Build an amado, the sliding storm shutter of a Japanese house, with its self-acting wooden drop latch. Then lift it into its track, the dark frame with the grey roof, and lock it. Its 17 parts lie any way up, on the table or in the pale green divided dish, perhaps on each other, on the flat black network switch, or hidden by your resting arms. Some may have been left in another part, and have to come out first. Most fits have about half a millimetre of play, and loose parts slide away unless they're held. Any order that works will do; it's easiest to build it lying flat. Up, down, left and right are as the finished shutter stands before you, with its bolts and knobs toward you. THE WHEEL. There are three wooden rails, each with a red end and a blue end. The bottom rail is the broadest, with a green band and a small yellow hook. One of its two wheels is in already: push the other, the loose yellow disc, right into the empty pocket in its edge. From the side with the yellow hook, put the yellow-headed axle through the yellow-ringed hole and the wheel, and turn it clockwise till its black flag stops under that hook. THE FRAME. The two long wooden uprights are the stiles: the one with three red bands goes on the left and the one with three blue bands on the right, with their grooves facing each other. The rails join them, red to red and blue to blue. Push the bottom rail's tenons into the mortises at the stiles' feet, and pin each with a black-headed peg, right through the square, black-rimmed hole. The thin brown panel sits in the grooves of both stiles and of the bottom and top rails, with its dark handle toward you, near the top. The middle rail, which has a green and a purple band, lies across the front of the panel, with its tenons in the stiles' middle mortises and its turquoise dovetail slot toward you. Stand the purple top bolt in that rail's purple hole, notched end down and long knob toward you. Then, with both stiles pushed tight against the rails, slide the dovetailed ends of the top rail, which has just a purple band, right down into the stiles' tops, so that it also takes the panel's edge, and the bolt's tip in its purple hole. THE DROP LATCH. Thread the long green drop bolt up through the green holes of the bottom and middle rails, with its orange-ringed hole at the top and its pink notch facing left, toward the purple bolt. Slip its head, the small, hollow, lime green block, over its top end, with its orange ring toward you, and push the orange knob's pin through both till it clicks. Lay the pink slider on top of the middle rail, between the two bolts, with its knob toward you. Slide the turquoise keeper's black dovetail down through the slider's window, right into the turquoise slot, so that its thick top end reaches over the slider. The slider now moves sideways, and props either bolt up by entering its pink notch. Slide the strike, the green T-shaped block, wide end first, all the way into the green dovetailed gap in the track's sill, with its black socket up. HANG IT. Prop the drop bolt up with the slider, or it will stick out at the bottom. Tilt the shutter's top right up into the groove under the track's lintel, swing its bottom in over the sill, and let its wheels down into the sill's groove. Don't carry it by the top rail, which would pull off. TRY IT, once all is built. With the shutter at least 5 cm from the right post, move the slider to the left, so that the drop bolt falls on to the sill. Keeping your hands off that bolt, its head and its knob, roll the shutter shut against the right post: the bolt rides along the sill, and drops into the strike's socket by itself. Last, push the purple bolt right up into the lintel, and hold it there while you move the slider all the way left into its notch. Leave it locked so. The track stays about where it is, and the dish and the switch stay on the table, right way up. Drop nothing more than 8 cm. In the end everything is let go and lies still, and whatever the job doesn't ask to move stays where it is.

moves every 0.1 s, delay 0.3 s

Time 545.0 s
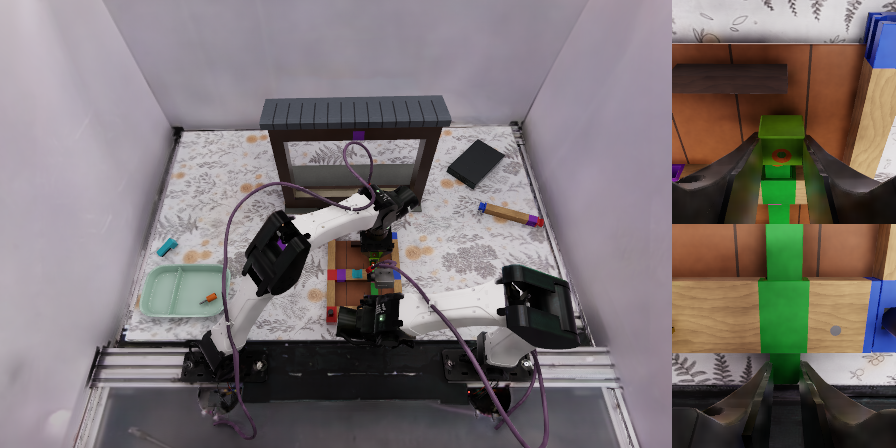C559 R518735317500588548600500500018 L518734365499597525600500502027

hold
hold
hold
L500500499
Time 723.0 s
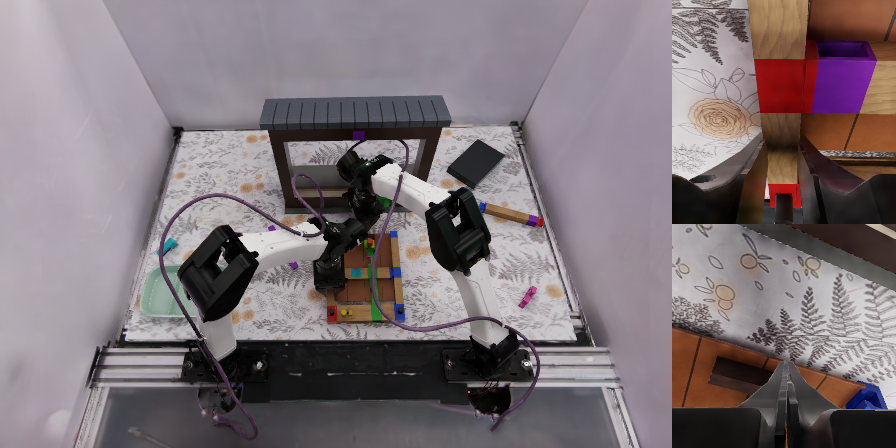C559 R512734387493598518592499539000 L489737339498600509600501506020

R503509487 L495508499499500503490
R502510487 L495508499499500503490
R501509487 L495508499499500503490
R500508487 L495508499499500503490
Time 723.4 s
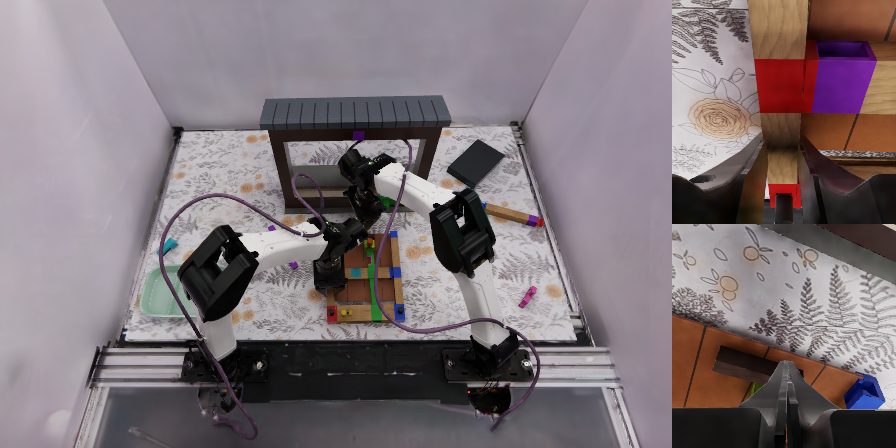C559 R512732386492598520592500538000 L489737339498600509600501506020

R500508487 L495508499499500503490
R501509486 L495508499499500503490
R501509486 L495508499499500503490
R501509489 L495508499499500503490
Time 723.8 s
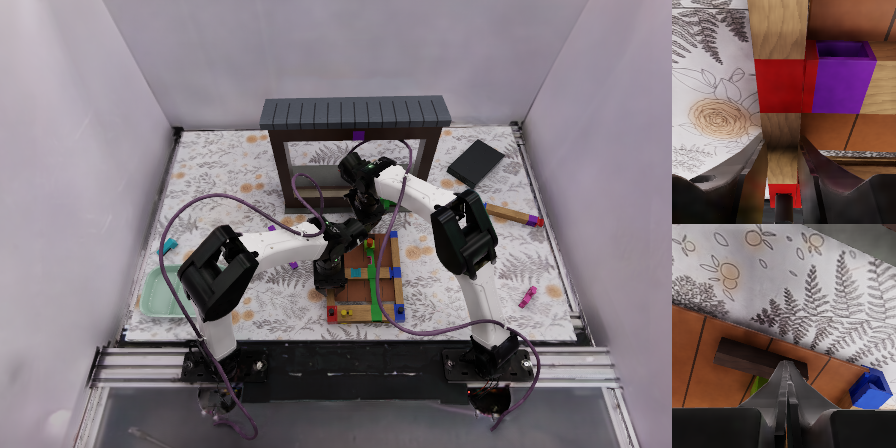C559 R513732384492598520592500538000 L489737339498600509600501506020

R501509492 L495508499499500503490
R501509494 L495508499499500503490
R502510494 L495508499499500503490
R503510494 L495508499499500503490
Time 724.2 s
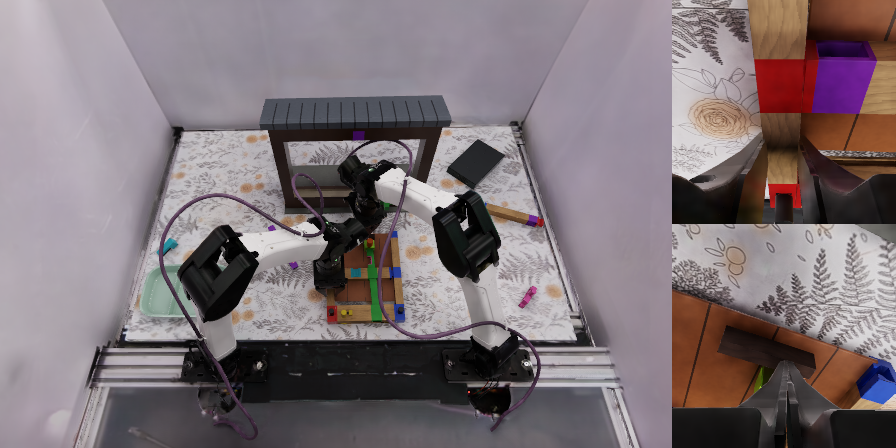C559 R512732382491598520592500538000 L489737339498600509600501506020

R503510493 L495508499499500503490
R502508494 L495508499499500503490
R502507495 L495508499499500503490
R502507495 L495508499499500503490
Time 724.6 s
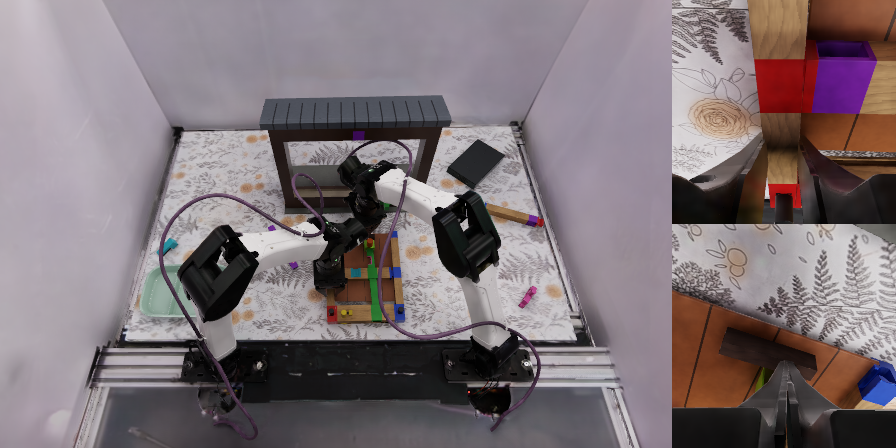C559 R512732382491598520592500538000 L489737339498600509600501506020

R502507495 L495508499499500503490
R502507495 L495508499499500503490
R501507495 L495508499499500503490
R501507493 L495508499499500503490
